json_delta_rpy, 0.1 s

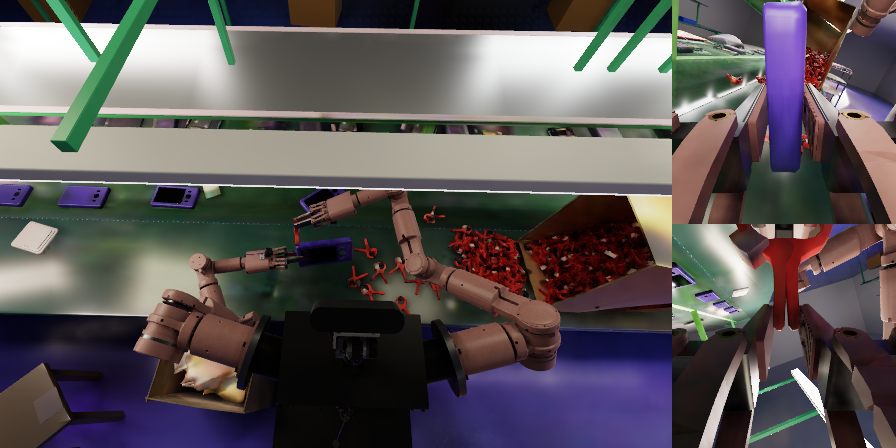R 380 165 326, -26 92 -30, -94 -16 30, 18. L 329 174 170, 17 -98 1, -93 -16 32, 22. Camera -129 31 1253, 48 1 -88, 3 -100 0

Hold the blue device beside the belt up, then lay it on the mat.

{"right": {"position": {"x": -0.6, "y": -0.7, "z": -1.9}, "rotation": {"roll": -0.5, "pitch": -0.3, "yaw": 0.5}, "grip": 0.00}, "left": {"grip": 0.00}}
